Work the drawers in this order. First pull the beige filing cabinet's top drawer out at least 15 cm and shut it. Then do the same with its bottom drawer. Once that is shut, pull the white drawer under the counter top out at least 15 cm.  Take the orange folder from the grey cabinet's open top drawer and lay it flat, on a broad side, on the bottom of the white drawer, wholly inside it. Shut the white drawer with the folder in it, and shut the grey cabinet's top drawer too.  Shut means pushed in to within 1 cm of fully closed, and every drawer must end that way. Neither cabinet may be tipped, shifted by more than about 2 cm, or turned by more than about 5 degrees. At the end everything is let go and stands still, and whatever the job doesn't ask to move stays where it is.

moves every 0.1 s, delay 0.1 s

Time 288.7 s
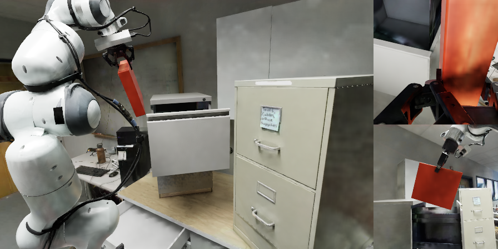C513 R428486480511582556404524483047e419516359

R497503502505500498490
R500502503505500497490
R502502504504500497490
R503502504503500497490
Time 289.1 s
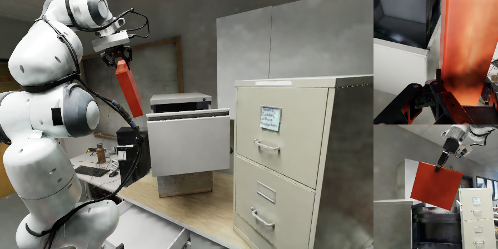C513 R426486480509581558404523483047e419517357

R503502504503500497490
R503501505503500497490
R503501504503500497490
R502502502
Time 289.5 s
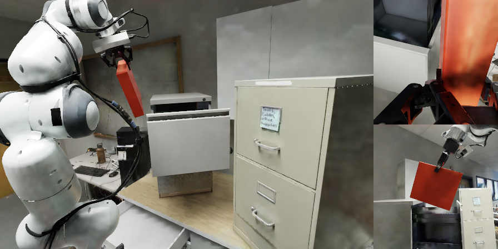C513 R426486480510580559405525483047e419517355

R501502500
hold
hold
hold
